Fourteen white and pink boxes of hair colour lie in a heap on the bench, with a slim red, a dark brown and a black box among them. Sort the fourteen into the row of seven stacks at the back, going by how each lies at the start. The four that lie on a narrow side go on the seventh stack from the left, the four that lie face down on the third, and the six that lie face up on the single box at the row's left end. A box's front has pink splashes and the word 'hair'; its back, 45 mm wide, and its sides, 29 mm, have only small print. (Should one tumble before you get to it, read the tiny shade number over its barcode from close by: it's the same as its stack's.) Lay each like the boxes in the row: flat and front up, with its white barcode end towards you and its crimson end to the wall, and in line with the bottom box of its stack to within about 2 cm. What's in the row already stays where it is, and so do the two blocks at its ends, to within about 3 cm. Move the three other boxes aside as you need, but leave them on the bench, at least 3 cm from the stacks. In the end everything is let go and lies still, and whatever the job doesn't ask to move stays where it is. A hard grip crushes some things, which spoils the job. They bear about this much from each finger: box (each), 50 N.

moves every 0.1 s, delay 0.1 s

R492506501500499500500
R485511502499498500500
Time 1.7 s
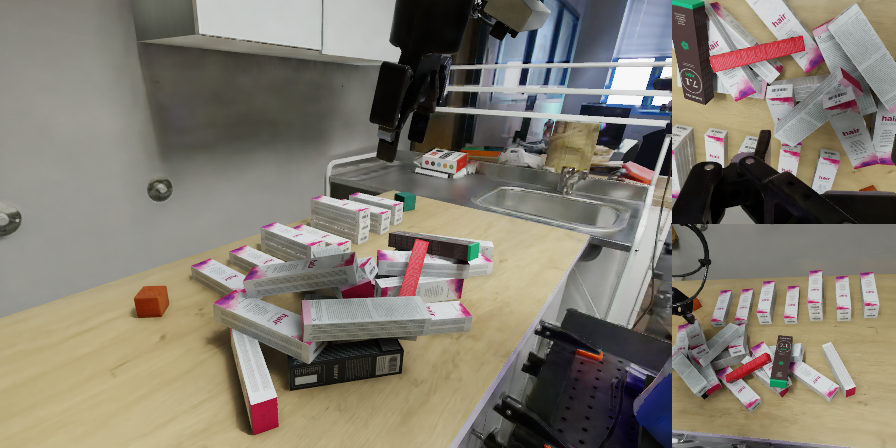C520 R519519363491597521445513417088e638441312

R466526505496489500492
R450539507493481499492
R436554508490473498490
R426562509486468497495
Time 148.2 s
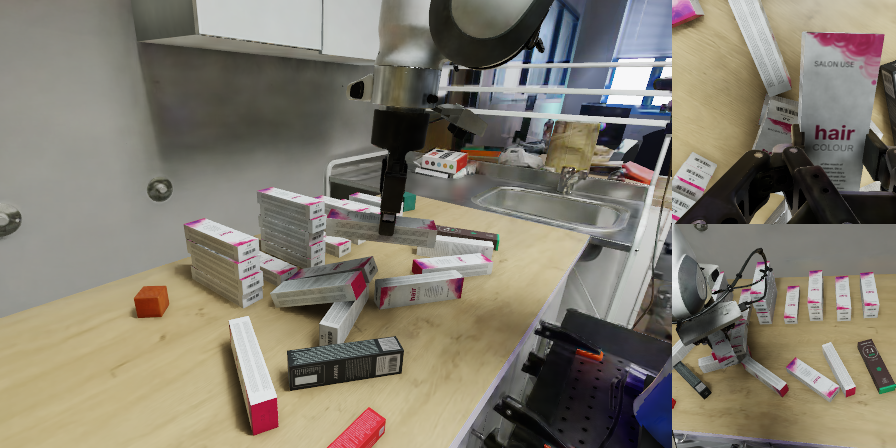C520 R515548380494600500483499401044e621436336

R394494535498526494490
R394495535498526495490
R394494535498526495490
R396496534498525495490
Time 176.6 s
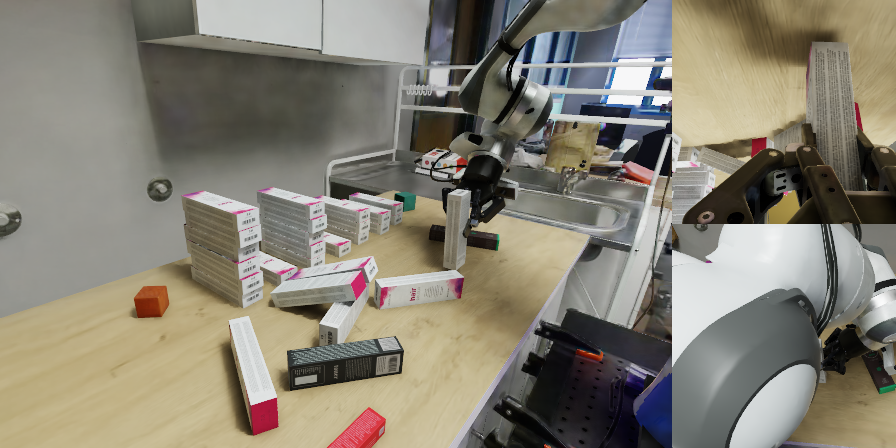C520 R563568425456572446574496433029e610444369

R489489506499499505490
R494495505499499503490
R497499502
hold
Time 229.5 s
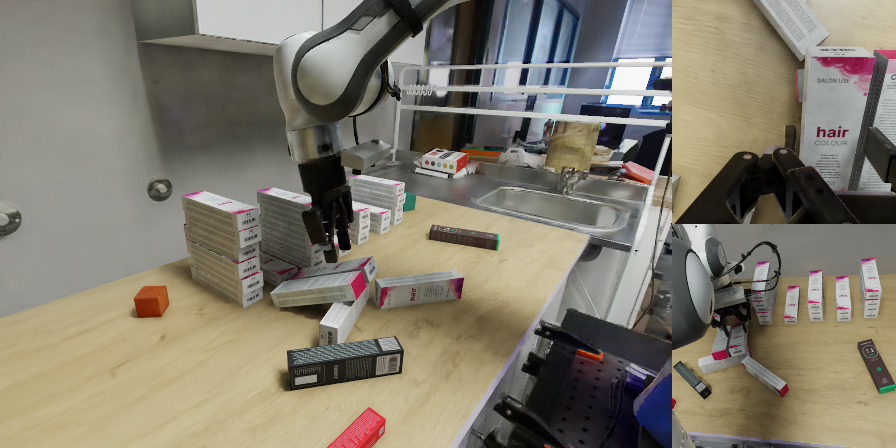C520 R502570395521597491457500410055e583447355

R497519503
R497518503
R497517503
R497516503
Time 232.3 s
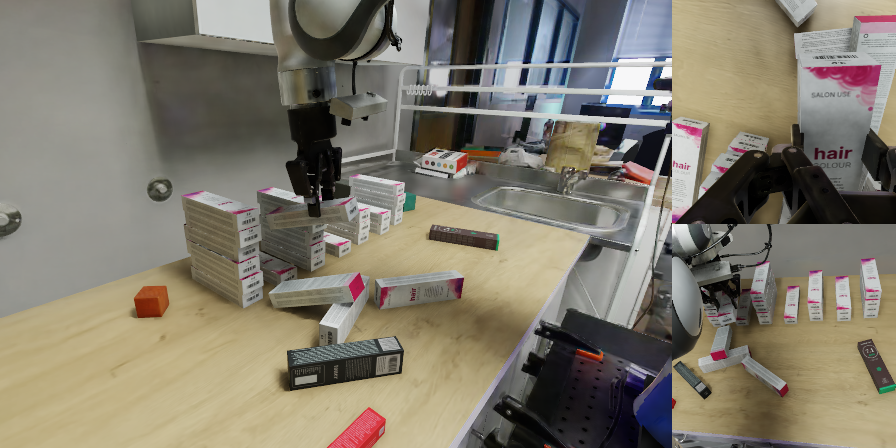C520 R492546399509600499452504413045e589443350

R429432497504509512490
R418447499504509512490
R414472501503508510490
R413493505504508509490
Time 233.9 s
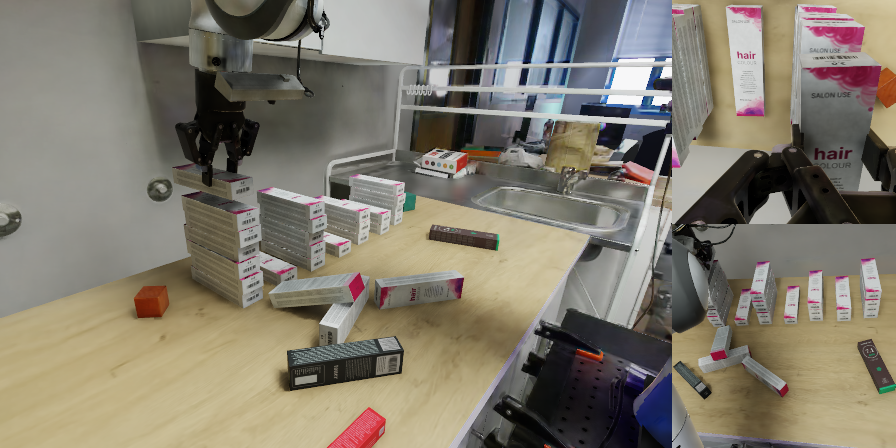C520 R450537400485598511438499422045e572454355

R502498500
R503500501
R502501501
hold
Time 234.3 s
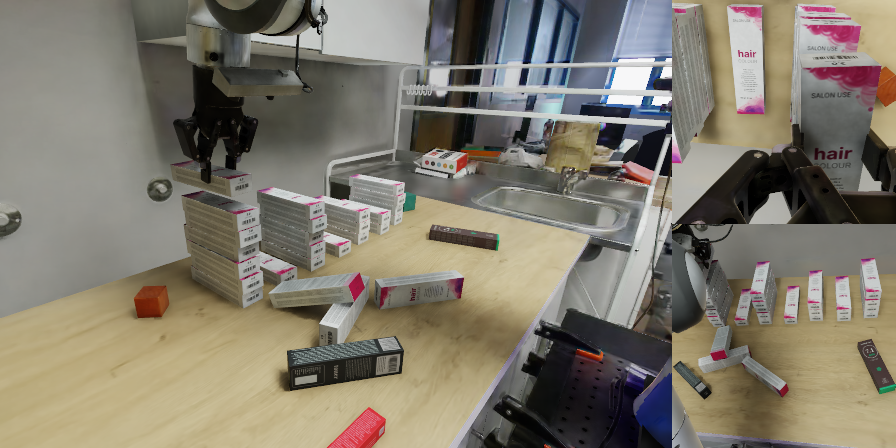C520 R450536400486598511438500422045e572454354

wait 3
R502504496499501500490
R504508494498501500490
R505512494
R506516494498502500490
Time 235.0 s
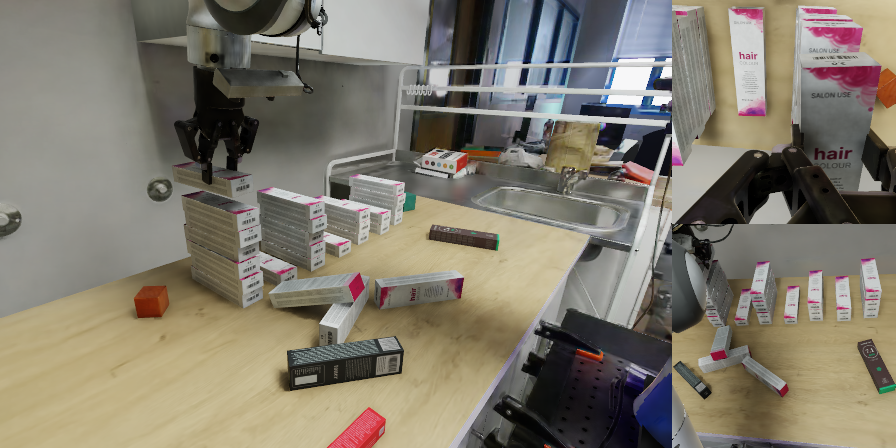C520 R450537400487599511437500422045e572454354

R505516494
R503516495
R501512496
R500510497
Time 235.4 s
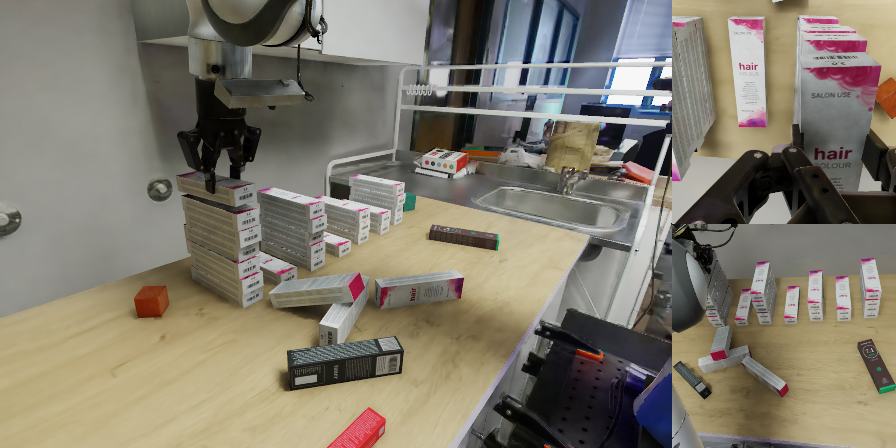C520 R451540399489599510436501423045e571454355

R500506497
R500504497
R500503497500500502520
R501503497500500502520
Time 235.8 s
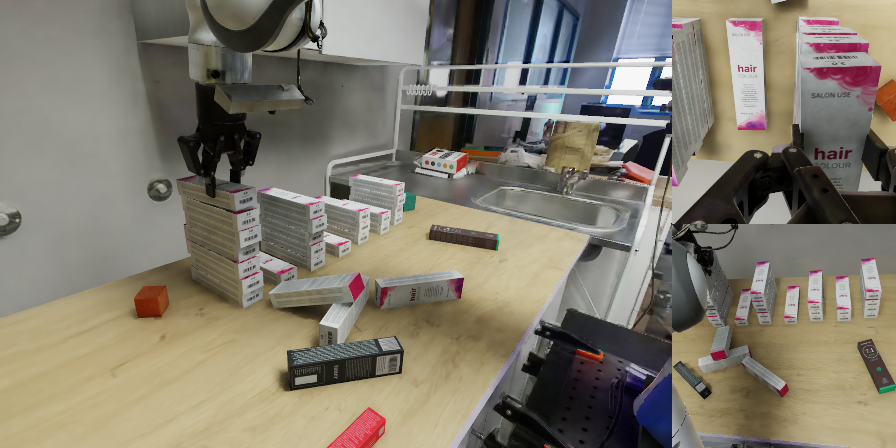C520 R451542399489599510436501423045e571455355

R501502497500500502520
R503501497499500501514
R504500498499500500505
R504498498
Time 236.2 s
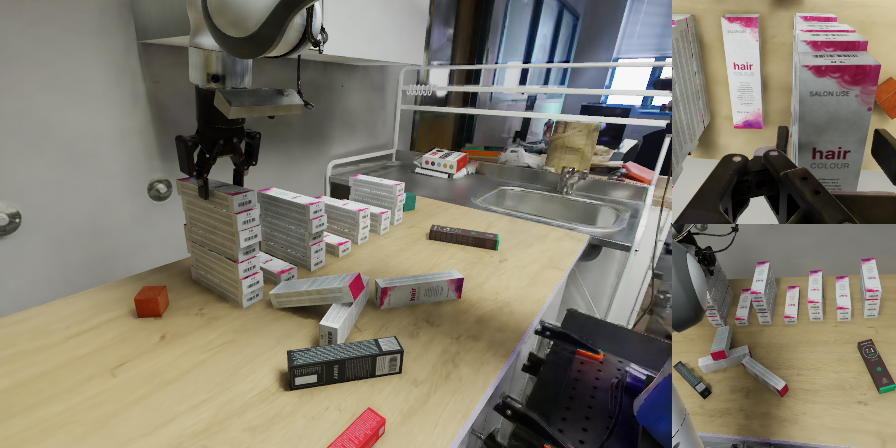C520 R451543399487599510437500423065e571455355

R503498498
R502498499
hold
hold
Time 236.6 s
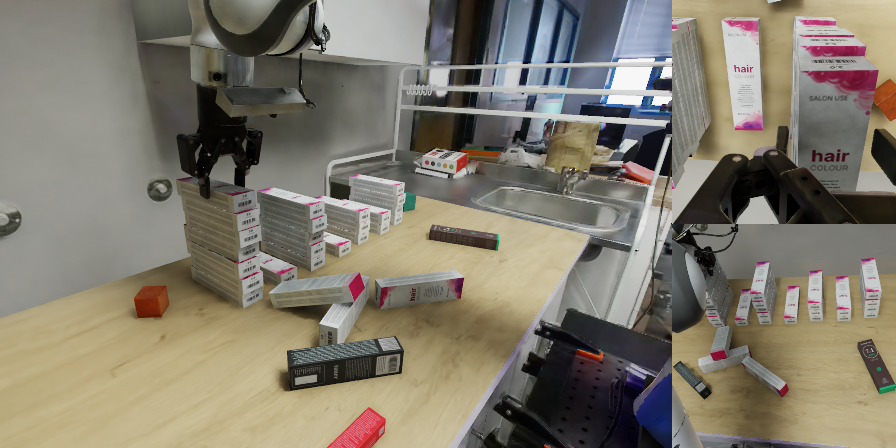C520 R451542398487599510436499423065e572454354

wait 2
R501494501
R501487500
R504468498
R508452496500498498500
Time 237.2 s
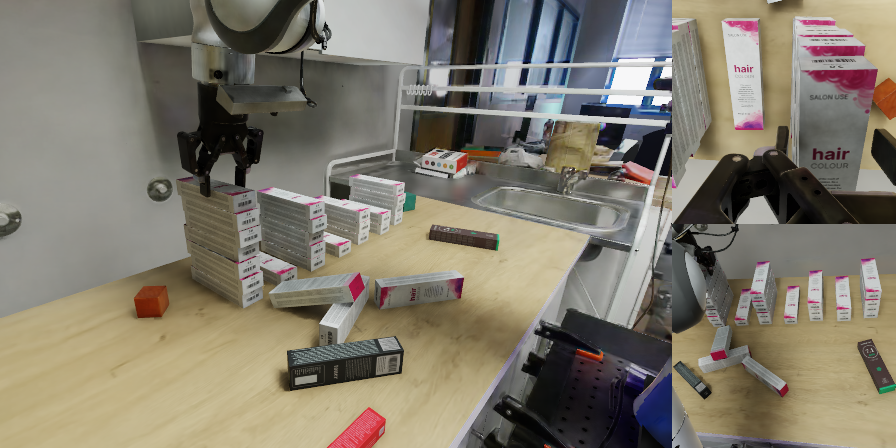C520 R452541398487599510436499423065e573453354

R522450495499494495500
R534456493498490492500
R553484492496483486500
R567509492495477481500
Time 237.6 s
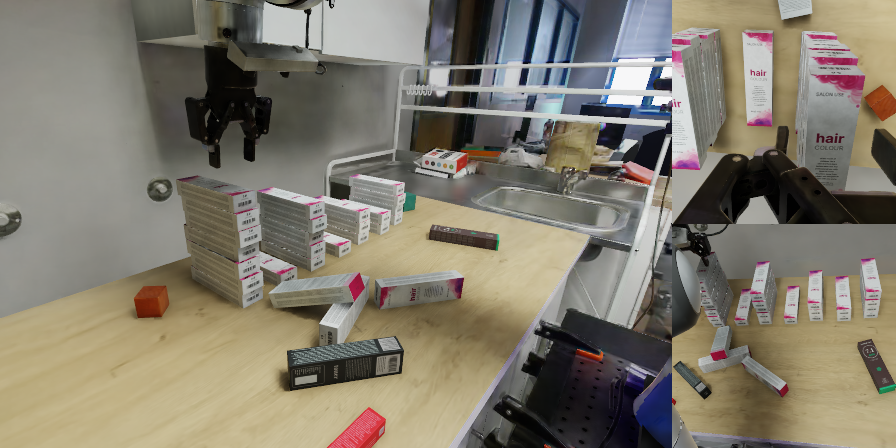C520 R459528397492599508440502420065e577449352

R579532492494472478495
R585544491494469476495
R588548491494468475500
R589548492495467474500
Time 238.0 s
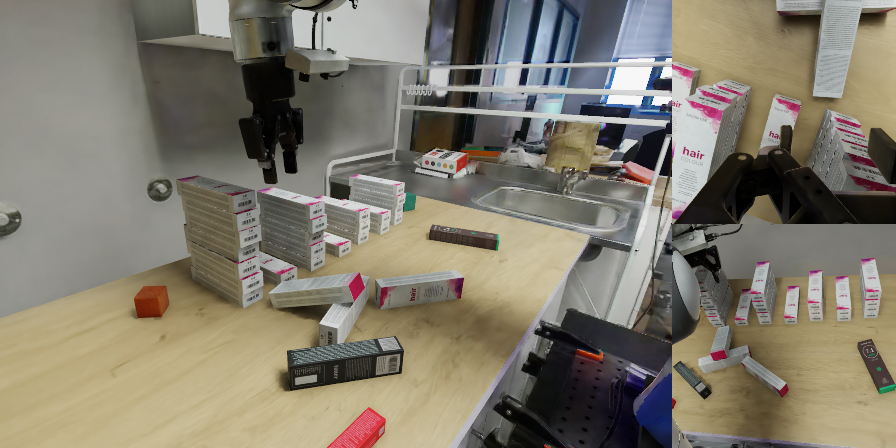C520 R480536395512599502463506407060e583446351

R588547494496466474500
R587547495496466474500
R582548497497467476500
R577548499497469477500
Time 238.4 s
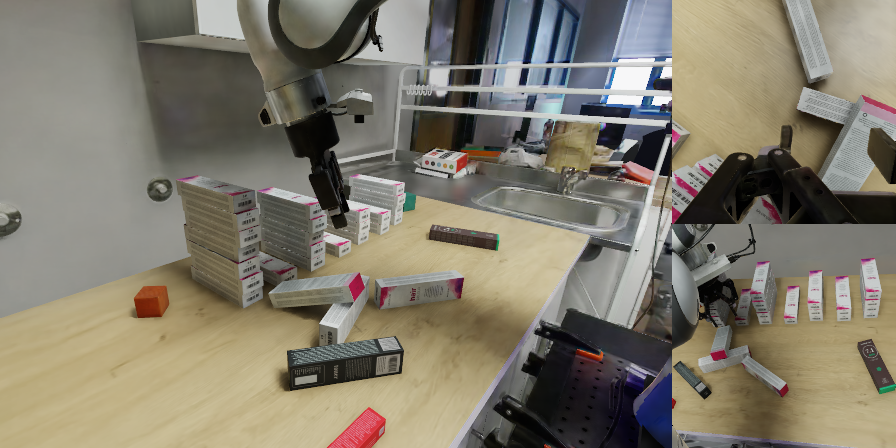C520 R506553391537593502496504400060e585445350

R565545501498475483500
R552542504499481488500
R534533507500487494500
R521524510501491498500
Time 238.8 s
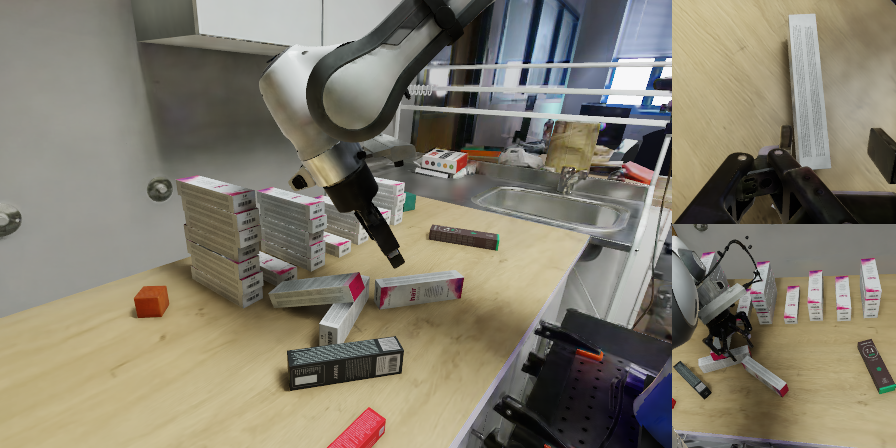C520 R527568389553584508517498402060e586445350

R507512511502493501500
R499504511502495502500
R495499510503495502500
R493497510503496502500
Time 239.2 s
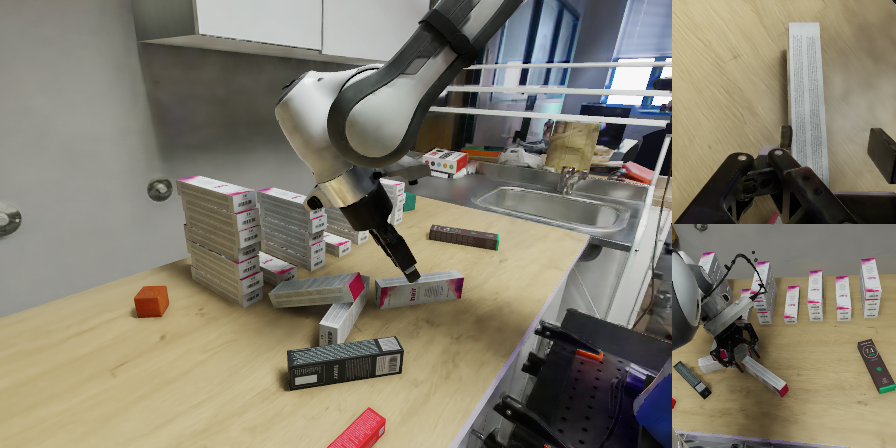C520 R532573389555583509521497402060e586445350

R493496510503496501500
R493496509503496501500
R494496507502497501500
R495497505
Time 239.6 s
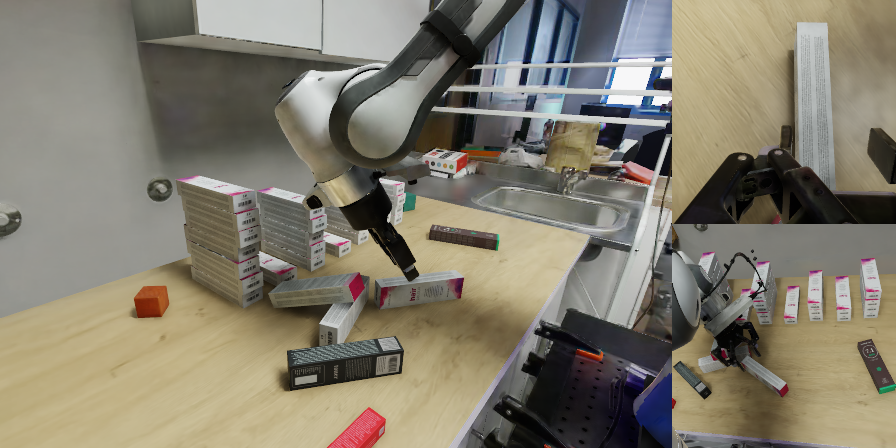C520 R531573391554583512523499403060e586444350

R497498503
R498499502
hold
hold
